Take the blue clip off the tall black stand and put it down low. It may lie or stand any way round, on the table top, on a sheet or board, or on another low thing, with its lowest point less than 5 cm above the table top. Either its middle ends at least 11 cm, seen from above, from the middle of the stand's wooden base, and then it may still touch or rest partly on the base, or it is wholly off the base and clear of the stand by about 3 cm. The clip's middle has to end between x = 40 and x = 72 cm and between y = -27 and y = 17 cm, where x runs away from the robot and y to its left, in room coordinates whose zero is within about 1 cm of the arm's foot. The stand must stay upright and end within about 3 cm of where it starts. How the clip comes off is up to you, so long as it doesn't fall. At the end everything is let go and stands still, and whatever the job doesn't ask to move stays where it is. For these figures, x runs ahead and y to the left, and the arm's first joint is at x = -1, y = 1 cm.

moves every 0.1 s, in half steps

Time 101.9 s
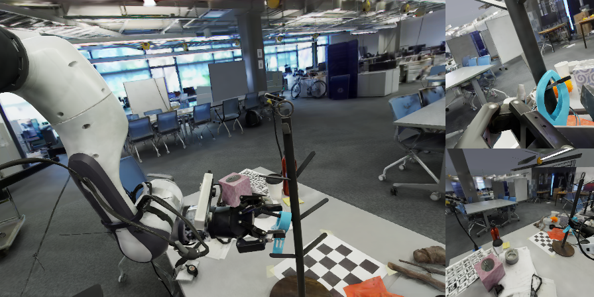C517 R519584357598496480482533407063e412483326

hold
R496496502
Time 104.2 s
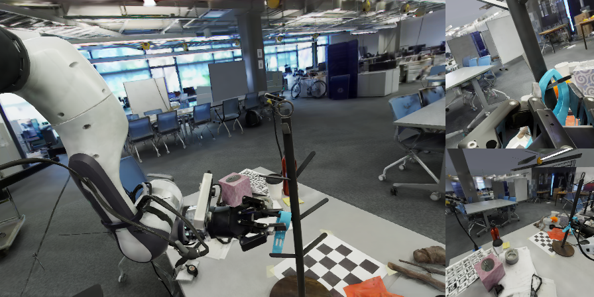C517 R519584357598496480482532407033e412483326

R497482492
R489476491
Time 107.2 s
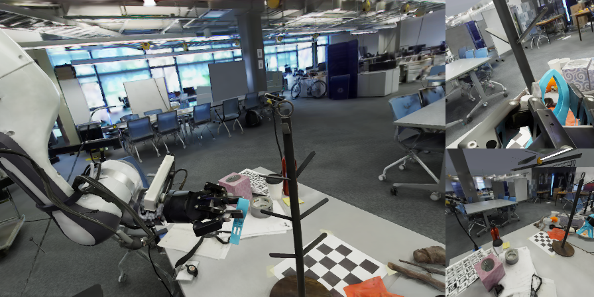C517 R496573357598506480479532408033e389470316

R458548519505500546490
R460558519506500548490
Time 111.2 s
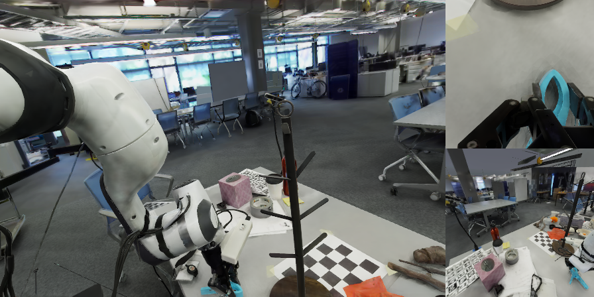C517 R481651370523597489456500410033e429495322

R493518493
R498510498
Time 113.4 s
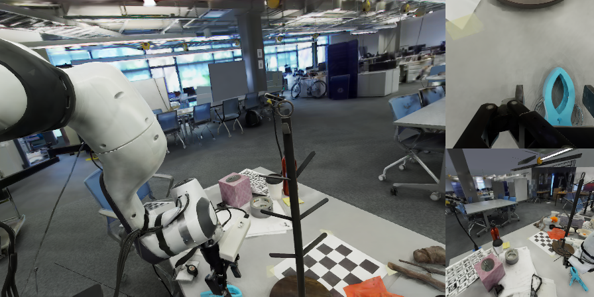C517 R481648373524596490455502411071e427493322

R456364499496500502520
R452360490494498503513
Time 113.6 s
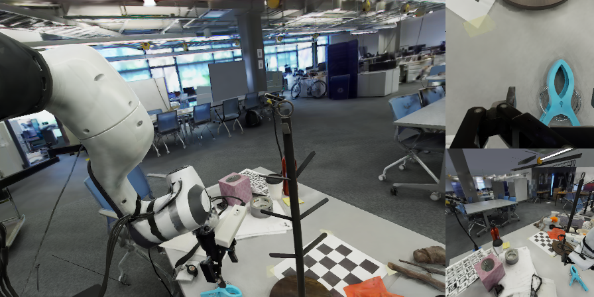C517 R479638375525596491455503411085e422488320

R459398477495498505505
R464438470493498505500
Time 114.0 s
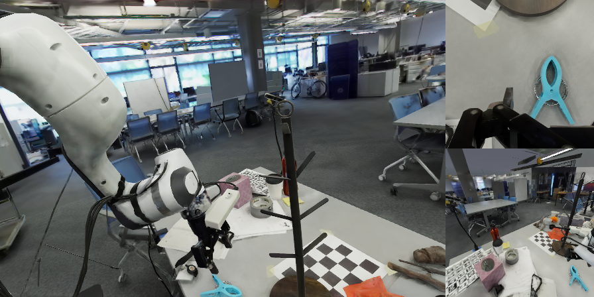C517 R477628375526596490455503411087e414481318

R479502478495498509500
R482500482497498506500
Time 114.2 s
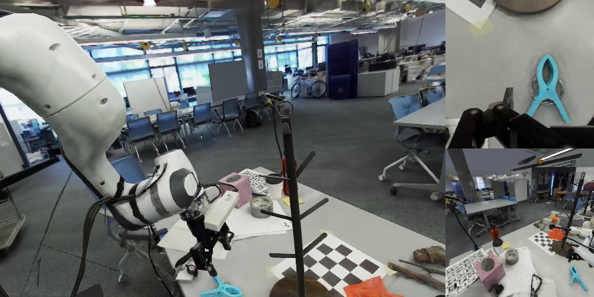C517 R476629373525596489455501411087e414481317

R486498488497498506500
R493494491
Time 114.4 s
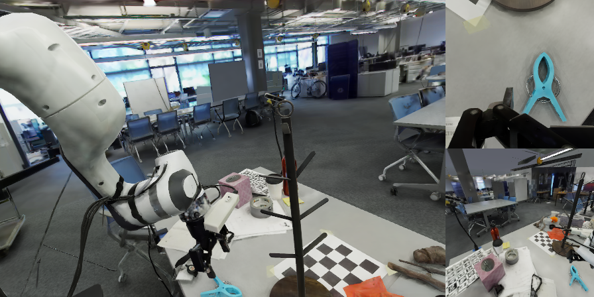C517 R475629373523597489455500411087e414481317

R498494496
R500494498
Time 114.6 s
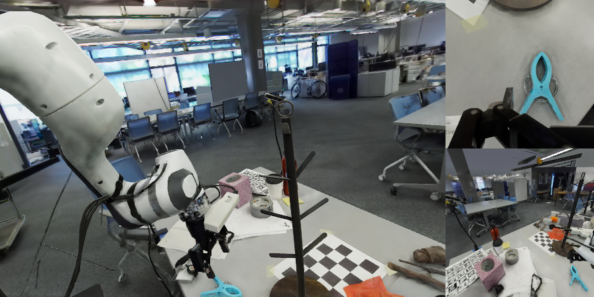C517 R475628372523597488455499410087e414480316

hold
hold
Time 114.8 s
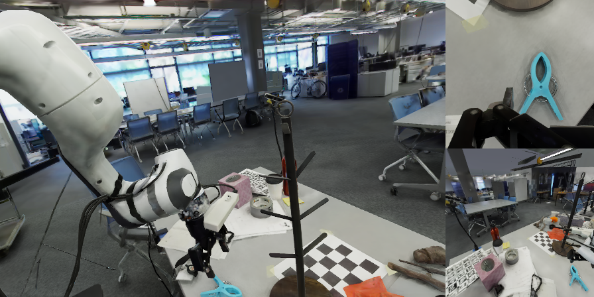C517 R475628372523597488456499410087e413480316

hold
hold
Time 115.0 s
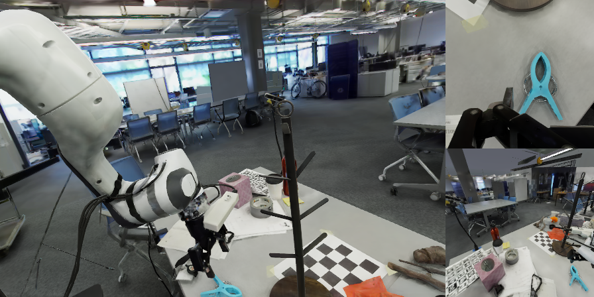C517 R475628372523597488456499410087e413480316

hold
hold
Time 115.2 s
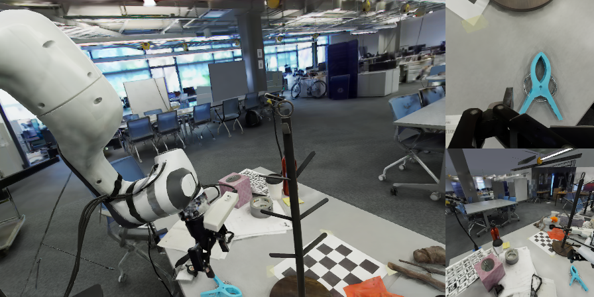C517 R475628372523597488456499410087e413480316

hold
hold
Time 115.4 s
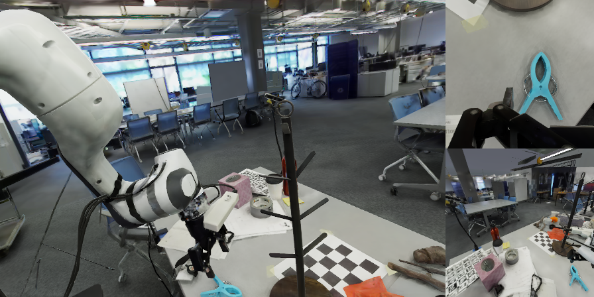C517 R475628372523597488456499410087e413480316

hold
hold
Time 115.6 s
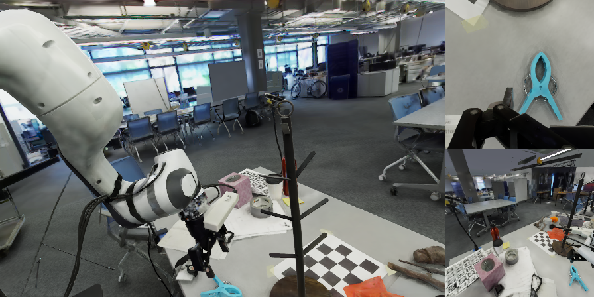C517 R475628372523597488456499410087e413480316

hold
hold
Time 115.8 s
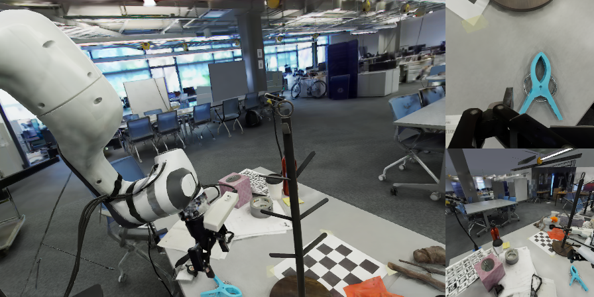C517 R475628372523597488456499410087e413480316

hold
hold
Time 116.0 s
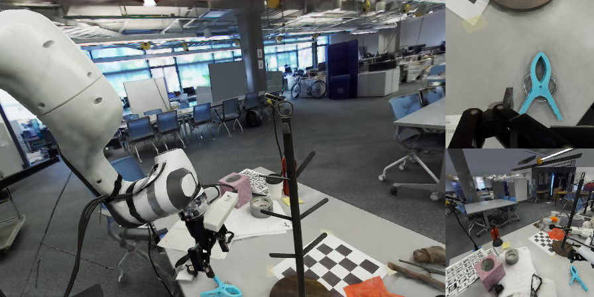C517 R475628372523597488456499410087e413480316

done
